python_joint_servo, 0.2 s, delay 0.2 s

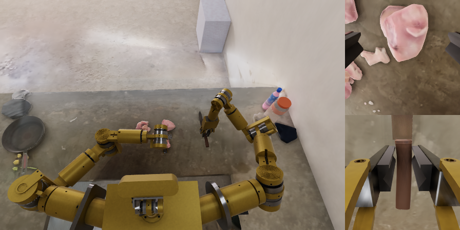R joints -38 58 59 -92 52 123 42, 428 -310 74, 0 0 -100, 9 -100 0, 20. L joints 8 114 -4 -56 -68 93 -13, 376 -30 92, 21 -2 -98, -96 -17 -21, 90. Camera -106 -49 1265, 50 -3 -86, -4 -100 2
right.servo_j([-0.667, 1.011, 1.037, -1.606, 0.909, 2.148, 0.731])
right.gripper.move(0.020)
left.servo_j([0.135, 1.989, -0.066, -0.972, -1.187, 1.624, -0.234])
left.gripper.move(0.090)

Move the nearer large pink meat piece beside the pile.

right.gripper.move(0.000)
left.servo_j([0.179, 1.974, 0.052, -0.939, -1.209, 1.515, -0.345])
left.gripper.move(0.091)
